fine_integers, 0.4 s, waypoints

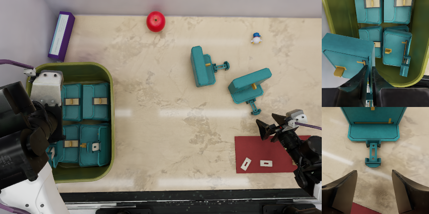R 354 -225 67, 83 31 -46, 35 -94 0, 62. L 329 451 291, 34 18 -92, -1 -98 -19, 3. Camera 307 199 870, 12 -4 -99, -1 -100 4
35420,-22475,6681,-24980,-4461,-15226,6185,32931,45111,29147,-29107,644,-5040,287

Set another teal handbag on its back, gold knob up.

35420,-22474,6681,-24980,-4460,-15225,6188,32086,46053,22473,-30452,-476,-1533,0
